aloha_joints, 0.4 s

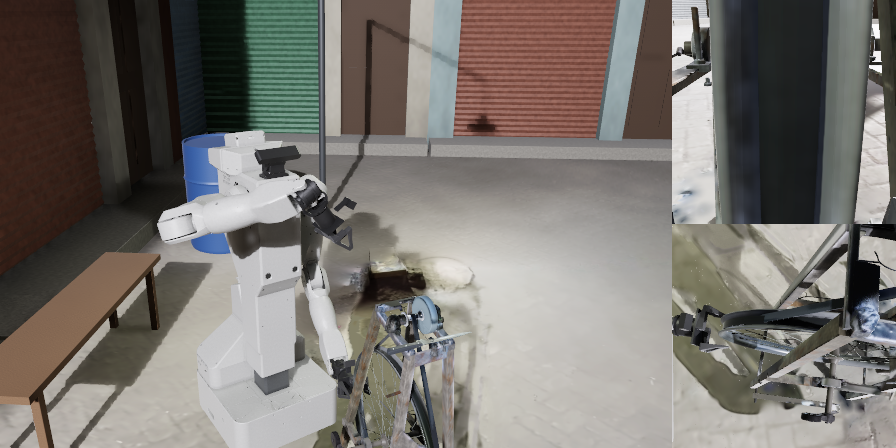R joints -104 -41 82 84 -40 -51 77, 636 -48 1163, 4 56 -83, 100 -7 0, 90. L joints -12 6 -14 -64 3 -45 0, 484 135 441, 97 -21 10, -21 -98 0, 83. Torso joints -483. Base. Head 0 41. Camera 2045 -982 1840, -79 51 -34, 54 84 0
[-0.206, 0.101, -0.237, -1.108, 0.059, -0.785, -0.005, 0.92, -1.807, -0.710, 1.425, 1.470, -0.699, -0.886, 1.339, 0.99, -0.483, 0.000, 0.000, 0.000, 0.000, 0.715]

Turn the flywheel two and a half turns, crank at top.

[-0.165, 0.092, -0.241, -1.039, 0.056, -0.833, 0.009, 0.37, -1.807, -0.710, 1.425, 1.470, -0.699, -0.886, 1.339, 1.00, -0.483, 0.000, 0.000, -0.001, 0.000, 0.714]
